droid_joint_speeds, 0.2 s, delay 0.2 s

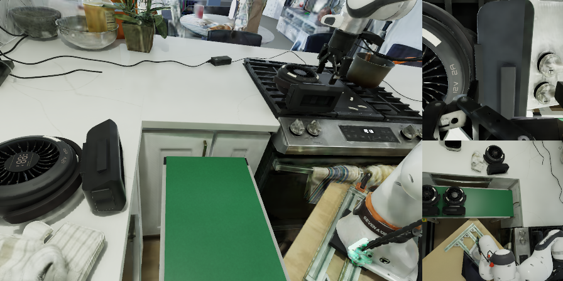R joints -9 -21 -25 -131 -9 113 -80, 359 -273 184, -2 -1 -100, -76 65 1, 89. Camera 180 637 486, 44 -64 -63, -74 -66 15

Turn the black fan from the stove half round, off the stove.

[0.03, 0.00, -0.02, 0.00, -0.02, 0.00, 0.01, 0.00]
